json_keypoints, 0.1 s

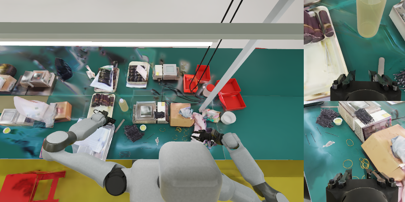R 308 -259 170, 29 58 -76, 89 -46 -1, 32. L 461 401 64, 36 -14 -92, -37 -93 -1, 34. Camera 29 58 1330, 44 0 -90, 1 -100 0
{"right": {"points": [272.2, -327.6, 261.4, 284.8, -246.6, 170.1, 330.4, -270.5, 169.7]}, "left": {"points": [417.7, 417.6, 174.8, 450.9, 376.1, 63.9, 471.2, 426.4, 64.4]}}

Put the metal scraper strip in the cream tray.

{"right": {"points": [272.3, -327.8, 261.3, 284.7, -246.6, 170.0, 330.6, -270.7, 169.6]}, "left": {"points": [400.2, 386.6, 166.7, 423.2, 344.7, 53.2, 448.9, 393.3, 53.8]}}
